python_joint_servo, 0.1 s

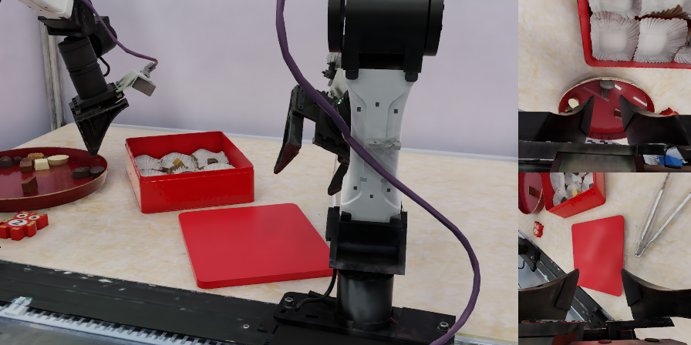R joints 8 64 37 -27 -33 -2, 235 -182 113, 40 62 -68, 45 -78 -44, 86. L joints -3 115 89 -53 13 51, 407 274 70, 17 -24 -95, -82 -58 0, 51. Camera -683 -397 435, 90 28 -32, 30 -95 0
right.servo_j([0.133, 1.109, 0.642, -0.471, -0.581, -0.032])
right.gripper.move(0.086)
left.servo_j([-0.059, 2.005, 1.562, -0.922, 0.233, 0.884])
left.gripper.move(0.051)

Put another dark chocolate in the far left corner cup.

left.servo_j([-0.061, 2.015, 1.565, -0.925, 0.231, 0.883])
left.gripper.move(0.052)
